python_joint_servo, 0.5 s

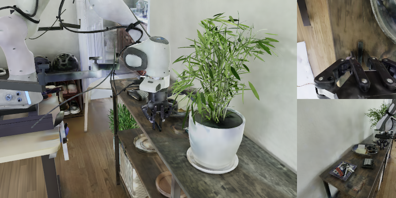R joints -28 39 -11 -107 13 145 47, 495 -399 13, 0 0 -100, 100 -9 0, 25. Camera 120 -1325 553, 31 86 -39, 94 -34 1
arm.servo_j([-0.487, 0.675, -0.197, -1.863, 0.227, 2.535, 0.820])
arm.gripper.move(0.025)

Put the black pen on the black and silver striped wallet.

arm.servo_j([-0.490, 0.688, -0.196, -1.843, 0.226, 2.526, 0.817])
arm.gripper.move(0.000)
